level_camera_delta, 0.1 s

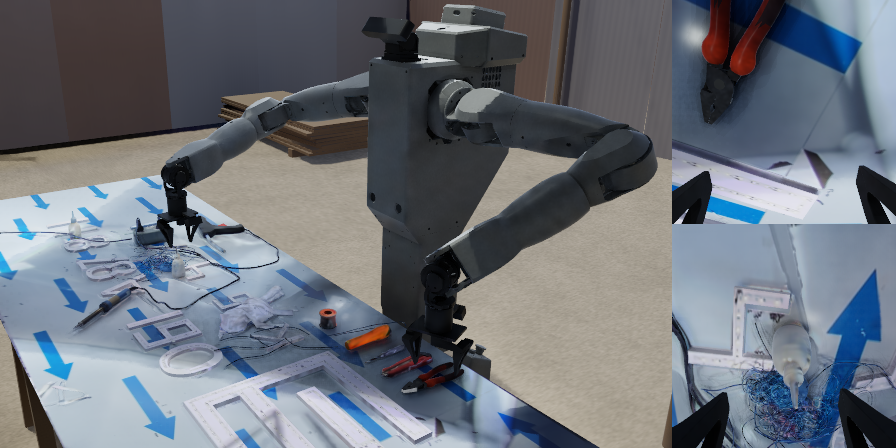R -473 757 1921, 1 100 1, -74 1 -67, 66. L 214 778 1258, 0 100 0, 85 0 -53, 90. Base. Head 0 54. Camera 877, 0 34 94, 100 0 0

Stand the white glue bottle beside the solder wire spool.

R495500504500500500501 L500500500500500500501 B500500500 E500500
